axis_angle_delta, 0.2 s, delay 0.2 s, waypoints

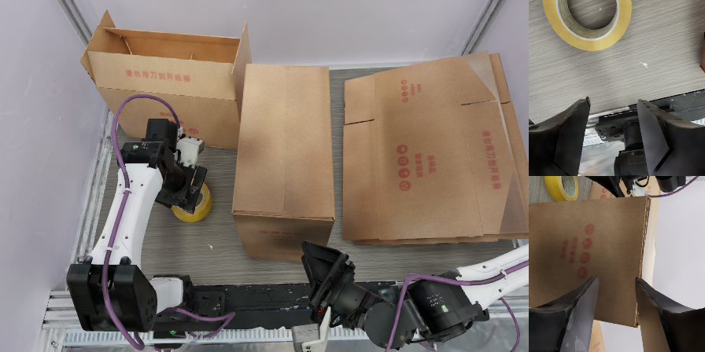R 41 22 305, 53 82 -21, 25 9 96, 40. L 213 300 159, 22 -6 -97, -27 -96 0, 49. Camera -148 64 963, 47 4 -88, 0 -100 -5

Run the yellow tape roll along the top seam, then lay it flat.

done
